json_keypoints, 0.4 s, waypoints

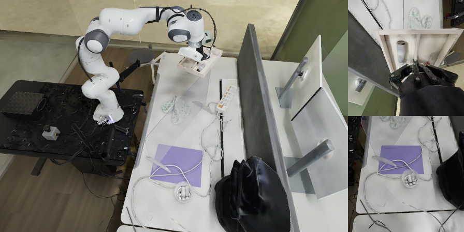R -166 587 488, -27 13 -95, -43 -90 0, 5. Camera 823 548 1266, -58 -6 -81, -11 99 0
{"arm": {"points": [-134.2, 570.8, 602.4, -161.0, 597.7, 487.9, -171.8, 575.4, 487.8]}}

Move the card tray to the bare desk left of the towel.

{"arm": {"points": [-277.1, 532.7, 587.6, -312.8, 548.7, 473.7, -315.7, 528.5, 473.6]}}
